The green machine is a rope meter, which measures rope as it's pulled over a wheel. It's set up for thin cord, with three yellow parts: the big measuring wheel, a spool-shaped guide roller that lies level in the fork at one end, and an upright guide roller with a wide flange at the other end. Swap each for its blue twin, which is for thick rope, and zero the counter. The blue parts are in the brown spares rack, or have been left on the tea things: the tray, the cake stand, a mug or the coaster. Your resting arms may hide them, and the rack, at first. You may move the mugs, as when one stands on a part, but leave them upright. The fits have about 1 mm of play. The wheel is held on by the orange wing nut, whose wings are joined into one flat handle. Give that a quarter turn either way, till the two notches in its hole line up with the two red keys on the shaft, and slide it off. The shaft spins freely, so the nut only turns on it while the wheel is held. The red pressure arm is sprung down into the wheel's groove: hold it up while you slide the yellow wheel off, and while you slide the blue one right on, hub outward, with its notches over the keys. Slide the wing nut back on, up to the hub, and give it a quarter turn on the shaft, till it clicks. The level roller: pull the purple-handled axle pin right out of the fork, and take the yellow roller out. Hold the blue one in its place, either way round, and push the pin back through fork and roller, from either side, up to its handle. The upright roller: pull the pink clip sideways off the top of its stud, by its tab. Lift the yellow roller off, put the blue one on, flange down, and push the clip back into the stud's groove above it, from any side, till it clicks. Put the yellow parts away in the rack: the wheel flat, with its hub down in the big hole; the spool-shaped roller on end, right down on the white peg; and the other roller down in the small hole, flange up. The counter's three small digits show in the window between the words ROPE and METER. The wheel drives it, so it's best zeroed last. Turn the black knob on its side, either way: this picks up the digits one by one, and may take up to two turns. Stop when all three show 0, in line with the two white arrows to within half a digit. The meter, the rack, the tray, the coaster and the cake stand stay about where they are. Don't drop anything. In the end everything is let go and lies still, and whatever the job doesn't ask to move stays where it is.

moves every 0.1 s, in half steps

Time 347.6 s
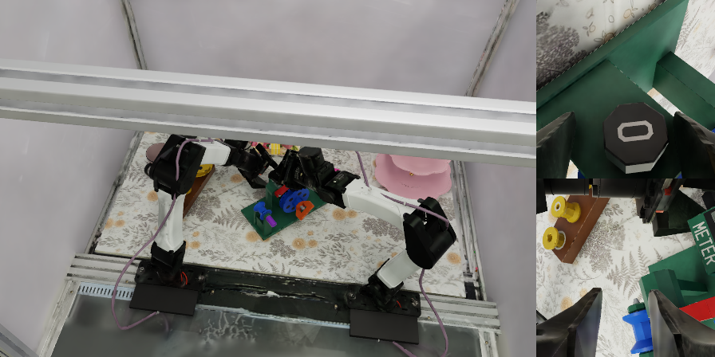C552 R501765462446544572578558523031 L503803489565572523560432542062

L503492500496500512500
L503494500499500508500
L506496501499500506500
L507492503
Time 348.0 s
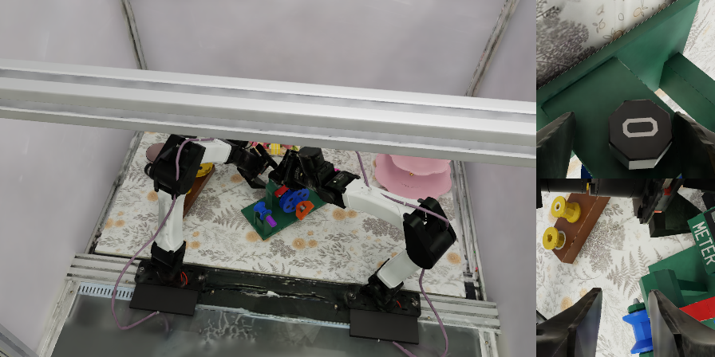C552 R501765462446544572578558523031 L503804488563575521563435544062

L511490505502500503492
L511490505502500503492
L509490506503500500484
L505496504501500502484
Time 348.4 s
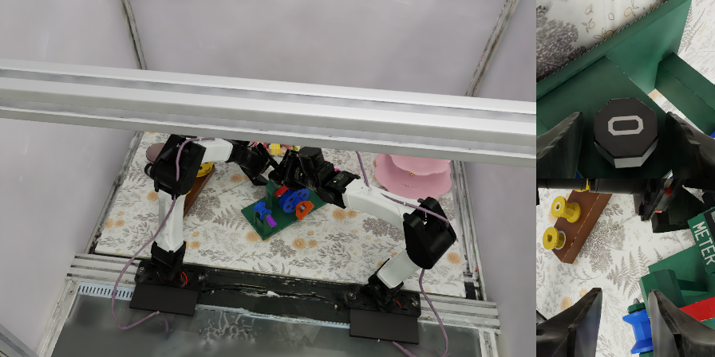C552 R501765462446544572578558523031 L504802489562575522563435542048

L500500500498500501484
L500502500498500501484
L500502500500500500484
L501502502500500500484
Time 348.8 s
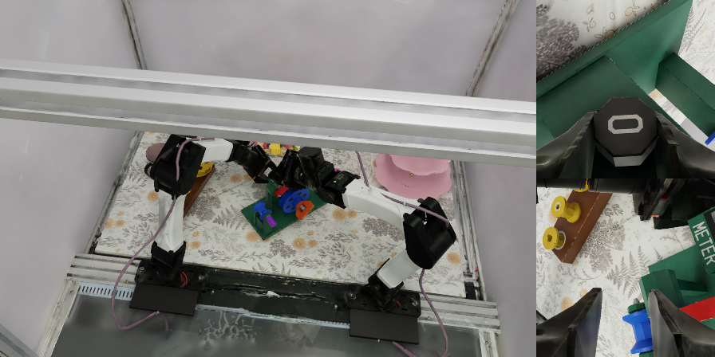C552 R501765462446544572578558523031 L504802489562576522564436543034

L500502500500500500492
L501502502500500500492
L502498503504500495492
L503496508506500491490
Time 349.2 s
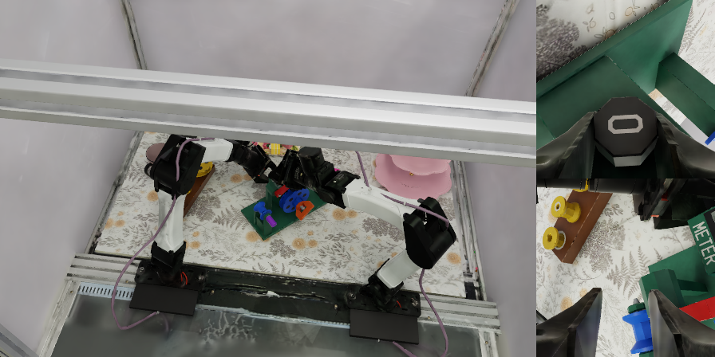C552 R501765462446544572578558523031 L504802489562576522564436543034

L504494509510500486490
L505492511514502478490
L507490510518502473490
L505490511521502471490
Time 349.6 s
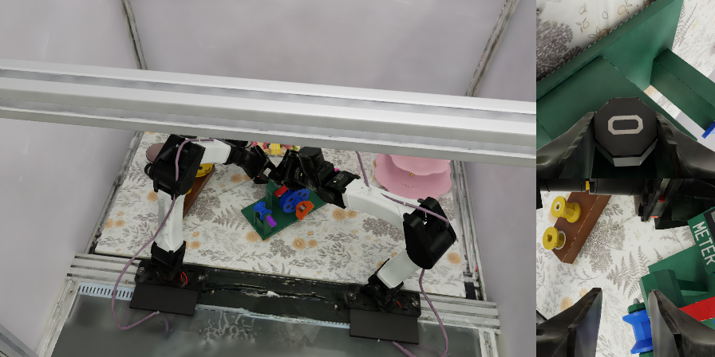C552 R501765462446544572578558523031 L504802489567571523559430540034

L505488511521500471490
L505488511521500471490
L505488511523500469490
L505486511523500469490
